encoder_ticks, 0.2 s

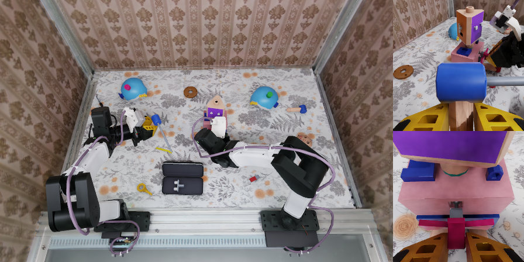R joints 52 100 52 -2 39 40, 326 -49 79, 79 0 -61, -1 -100 -2, 14. L joints 6 75 37 0 65 37, 311 186 185, 42 -86 -27, -90 -44 -1, 18. Camera -154 6 958, 49 2 -87, 0 -100 -3
2644,3189,2636,2021,2492,2504,14,2112,2899,2470,2045,2783,2467,18

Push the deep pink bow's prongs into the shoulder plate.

2630,3198,2650,2034,2490,2489,0,2112,2899,2470,2045,2783,2467,0
